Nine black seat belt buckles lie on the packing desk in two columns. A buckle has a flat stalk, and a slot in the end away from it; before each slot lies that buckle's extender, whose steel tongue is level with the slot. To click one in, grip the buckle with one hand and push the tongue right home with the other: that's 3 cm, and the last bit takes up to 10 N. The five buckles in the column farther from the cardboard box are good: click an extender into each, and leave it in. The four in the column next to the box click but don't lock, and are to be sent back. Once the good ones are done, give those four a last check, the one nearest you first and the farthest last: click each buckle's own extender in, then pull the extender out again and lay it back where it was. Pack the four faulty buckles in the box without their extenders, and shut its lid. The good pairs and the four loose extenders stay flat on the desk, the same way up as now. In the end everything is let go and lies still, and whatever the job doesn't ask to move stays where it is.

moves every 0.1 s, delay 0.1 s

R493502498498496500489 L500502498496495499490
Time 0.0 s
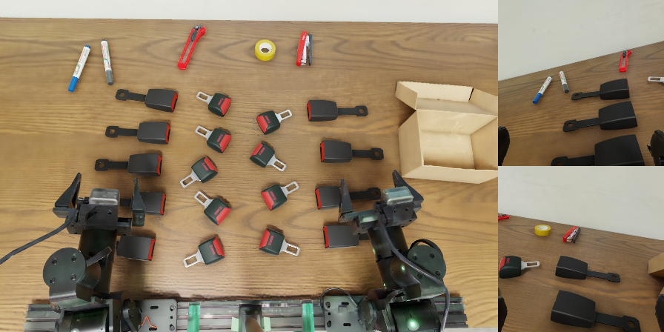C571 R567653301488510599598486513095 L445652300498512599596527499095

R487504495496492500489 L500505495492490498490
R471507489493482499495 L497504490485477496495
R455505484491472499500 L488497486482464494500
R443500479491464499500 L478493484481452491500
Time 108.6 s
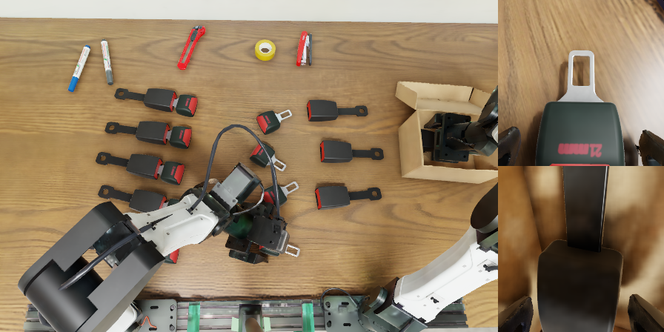C571 R621690335487594532491531405061 L525693274565571474464499407080

hold
hold
R501494501 L499499501
R502489501 L499497502
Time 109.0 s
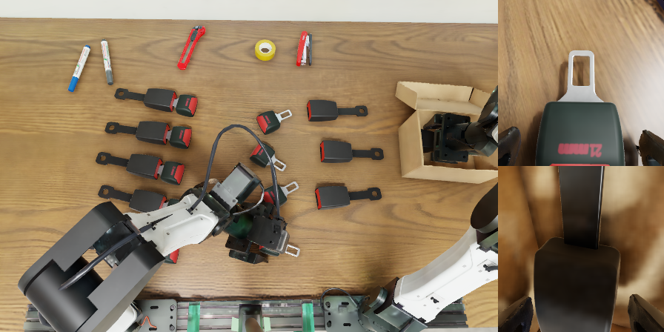C571 R620690334485594531491530405061 L525693274565571474464499407080

R503474502500500499500 L498491506
R505460502500500498500 L498484509
R507442499496500497500 L497474509502501498500
R508427496494500496500 L496466508504501497500
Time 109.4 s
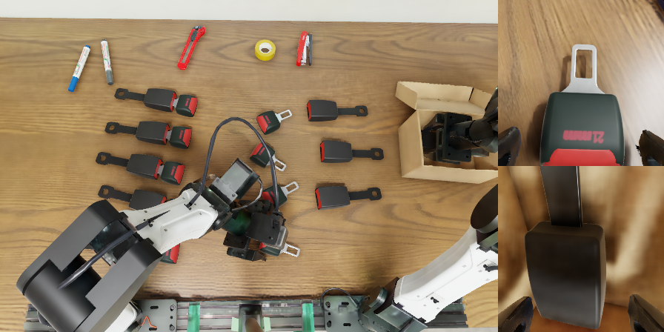C571 R619687332482595526490524403061 L523692275563572472465495406080

R496429499493500495500 L498463514505495496500
R482440500491499494500 L501466520506488496500
R457463501489499495500 L502477522504480498500
R442481505489499496500 L503486524501475500500
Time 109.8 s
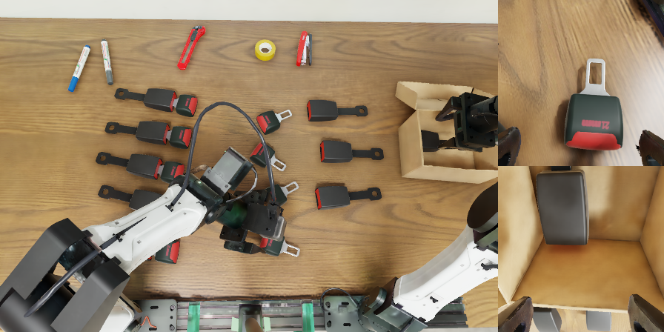C571 R613665329478597510492509401061 L523681280568571479471499404080

R438498491490499497500 L500496522498471502500
R442504480494499496500 L496504519495469504500
R449511463497499496500 L496505518495468505500
R452512457500498496500 L496504520495468505500
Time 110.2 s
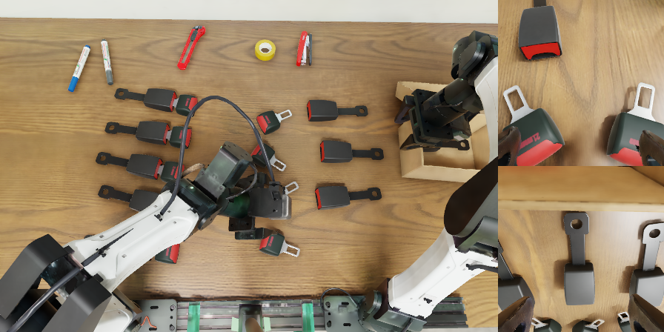C571 R590667326478597497499496400061 L525677289573569499496502400080

R452514453501496496500 L497503520496468504500
R452516453501496497500 L497503521497467503500
R452518454501495497500 L496504519498470503500
R453519455500496497500 L494504517498472503500
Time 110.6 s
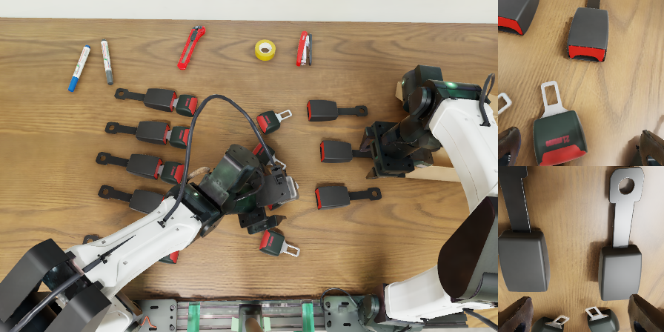C571 R572673311480598495506497400061 L527676296570569517524500403080

R464515464500498498500 L493505513498478503500
R476511474501500498500 L494504510499483503500
R490505487501502498500 L495503506500488502500
R497501493501502498500 L496502504501492502500
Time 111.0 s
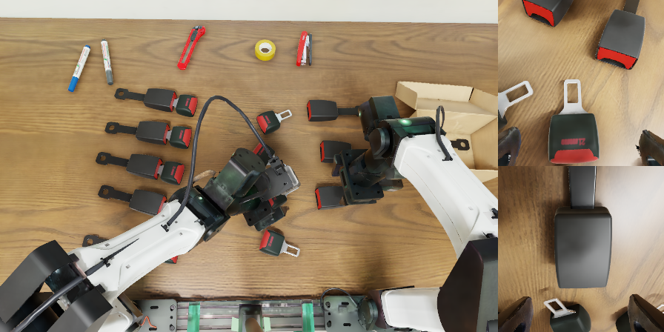C571 R559678300481598493512496401061 L527677299564571528542498409080

R501499498502502498500 L497502502502495501500
R502499498 L498501501502497501500
R502499498 L498502500502497502500
R502500499 L497503500501497502500
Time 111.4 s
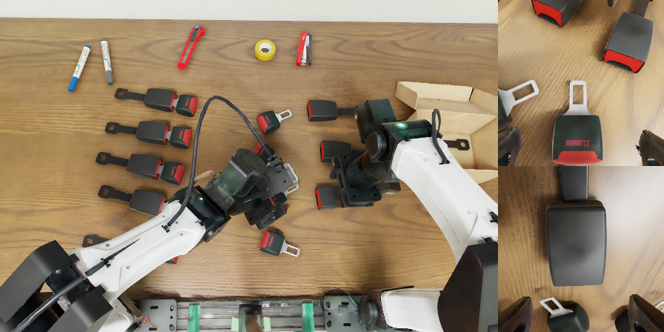C571 R559678299481598493510495401061 L527676300563571531545498411080

L497503500
L497502500
L498502498
L498502498
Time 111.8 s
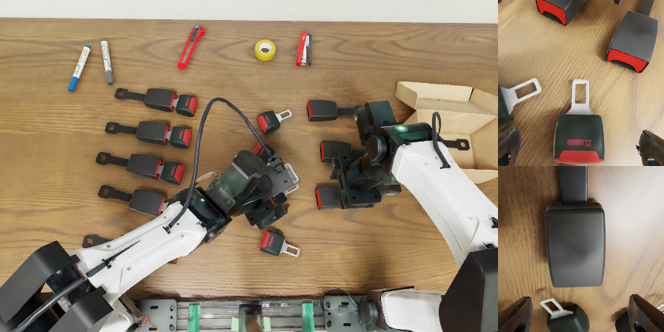C571 R559678299482598495510497401061 L526677300562572532547499412080

hold
hold
L500498500
L500498500
R502506501500499500523 L501506501501501499492
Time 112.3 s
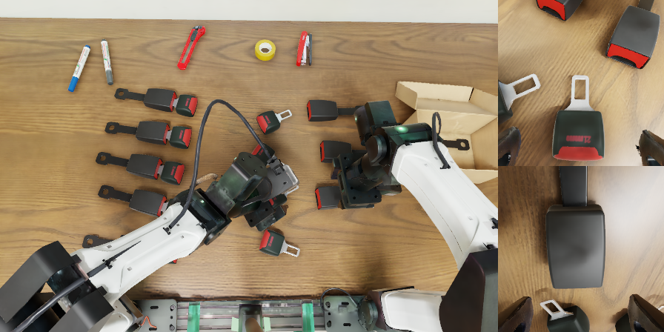C571 R559678299483598495510497401061 L526678300561572532547499412080

R505513502500498500523 L501514501501500500492
R506525502499498500511 L500529500
R506534500498498500500 L498544499497500503500
R506537497496499500500 L496549496496500504500
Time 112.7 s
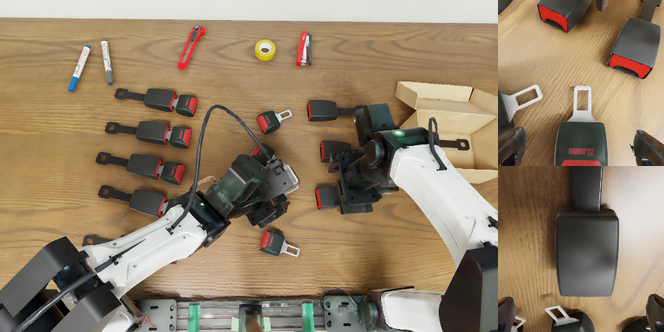C571 R559680301482598499511501401083 L528678301564568535547501412073

R506533495495499499500 L495544495496500504500
R505524496495499500500 L496531497496500504500
R505517497496500500500 L497523497497500503500
R505512497497500500500 L498515498498500502500
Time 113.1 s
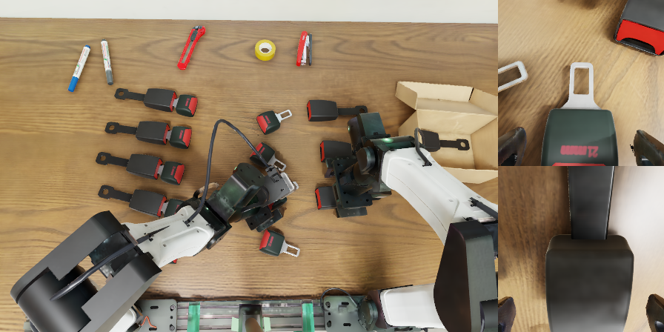C571 R559690300482598498512500401084 L527689301563570534547501412073

R505509497497500500500 L497513498498500503500
R505507497497500500500 L497512498497500503500
R505507498497500500500 L497512498497500503500
R505507498497500500500 L498512498497500503500
R505507498497500500500 L498512498497500503500
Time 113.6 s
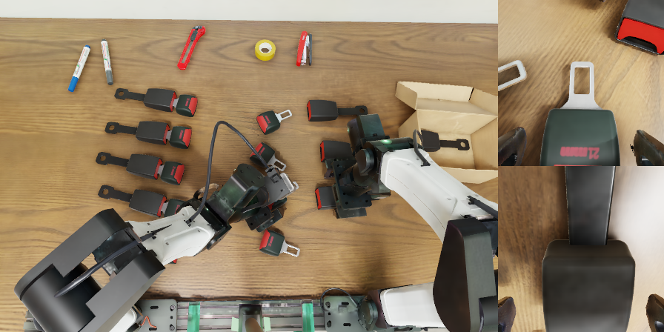C571 R560691300482598497512500401084 L527690301563570534547501412073

R503505498 L498509499
R501503499 L500503500
hold
L501499502
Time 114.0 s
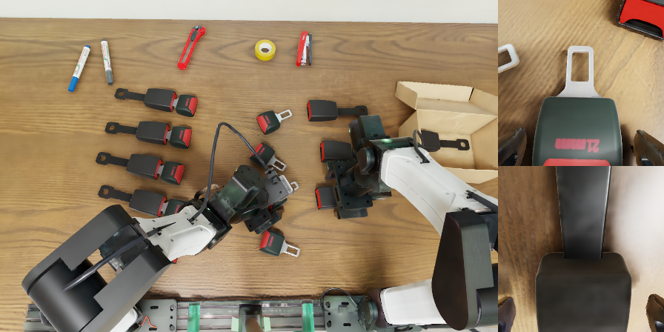C571 R561693300483598495513497401084 L526693300561572532547500412073

L501499502
L501498502
L502498502
L502498502
L502497502
L502498502
L501498501
hold
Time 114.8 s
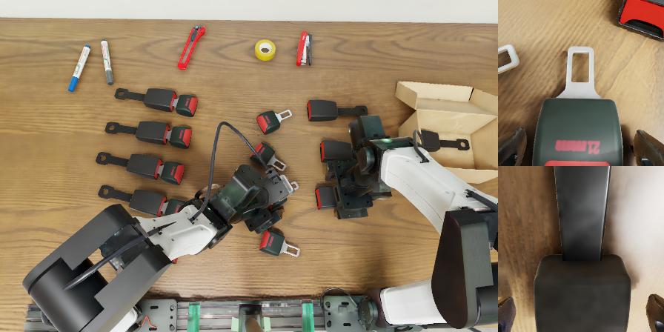C571 R561693300483598495513497401084 L526693300561572532547500412073

hold
R500499500500500500460 L500499500500500500460
R500499501500500500460 L500499500500500500460
R500499501500500500460 L501499500500500499460
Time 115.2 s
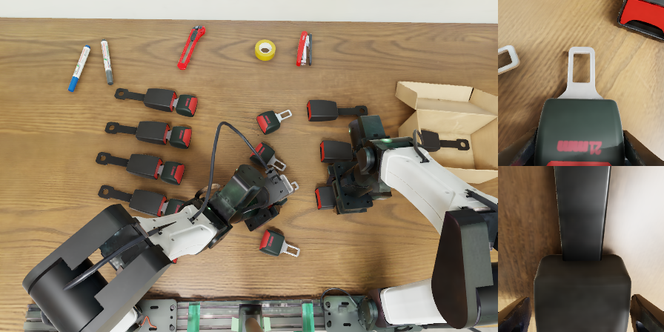C571 R561693300483598495513497401063 L526693300561572533547500412051

R500499501500500500460 L501499500501500499460
R500499501500500500460 L500499500500500500460
R500499501500500500460
hold
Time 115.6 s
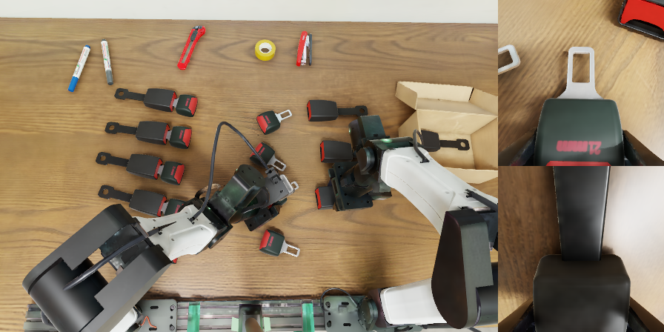C571 R561693300483598495513497401049 L526693300561572533547500412051

hold
L501498499500504499490
L502497497500507499490
L505496492500517499490
L506495489500525499490
L509496487501530498490
L514498486501532497490
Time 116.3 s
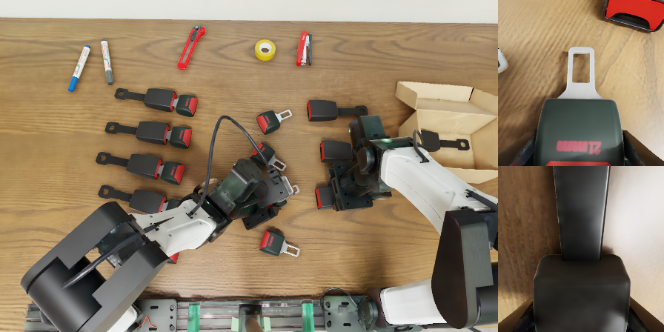C571 R561693300483598495513497401049 L526693299564574524536499407051

L517499490501525497490
L518499493501516497490
L514499495501509497490
L510499496500506498490
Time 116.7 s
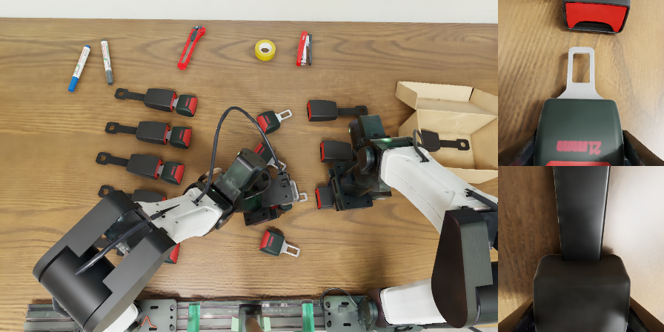C571 R561693300483598495513497401049 L530693298567573511517500401051

L508499495500505498490
L507499495500504498490
L505499495499504498490
L505499496499504498490
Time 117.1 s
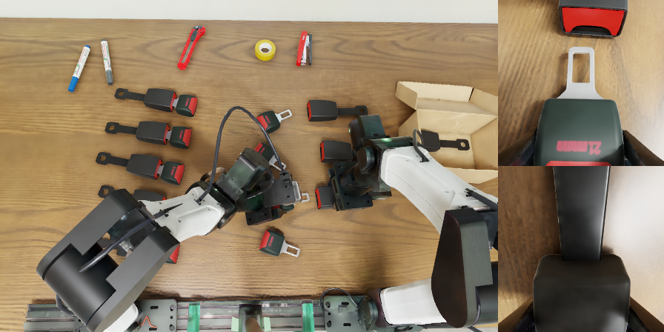C571 R561693300483598495513497401049 L531693298568573511516500401051

L505499496499504498490
L504499497500503498490
L503499498
L502499499
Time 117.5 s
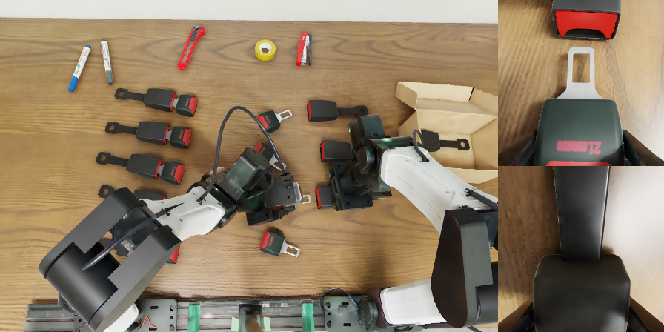C571 R561693300483598495513497401049 L532693297569572509513499401051

hold
hold
hold
hold
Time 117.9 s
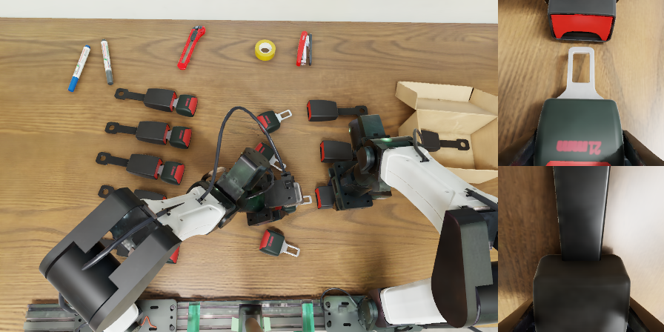C571 R561693300483598495513497401049 L532693297569571508512499401051

L502500500
L505500501
L509500501500501500490
L511500503
L514499504500501499490
L517500503499501498490
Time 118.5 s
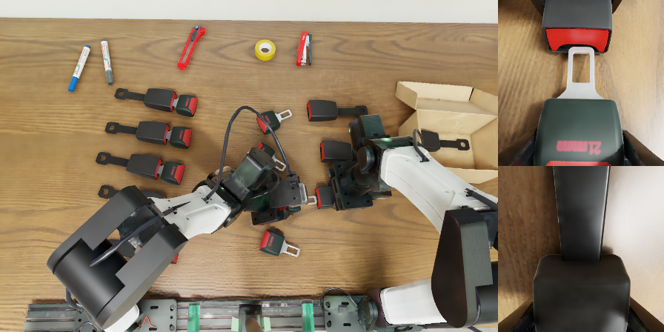C571 R561693300483598495513497401049 L536693297570571507510500400051

L518500503499500497490
L518500502499499497490
R495500499500500502490 L517496501499499497490
R491499498499499504490 L518493501500500496490
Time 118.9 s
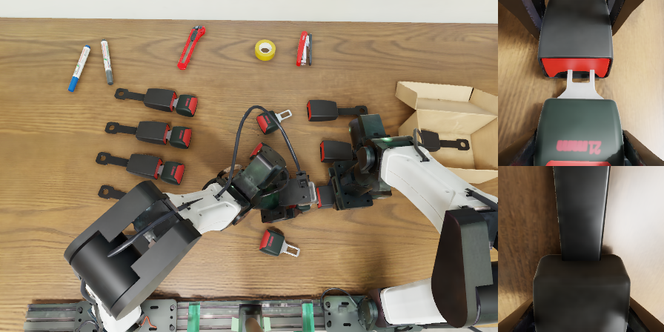C571 R561693300483598495512497401049 L541693298572569506508501400051

R491499497499499505490 L515493500500501497490
R490500497499499505490 L513493499500501497490
R490500497499499505490 L512493498500502497490
R489500496499499505490 L511493498500502497490
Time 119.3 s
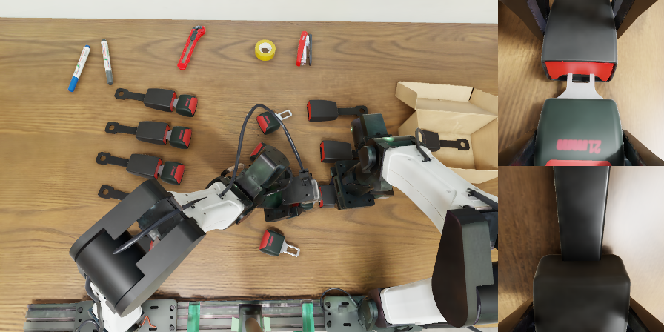C571 R562693300484599495511497401049 L542693299572569507510500400051

R489500497499499505490 L511493498500502497490
R489500497499499505490 L511493498500502497490
R489500496499499505490 L510493498500502497490
R491500497499499504490 L509493497500502497490
R493500497499499503490 L506494497
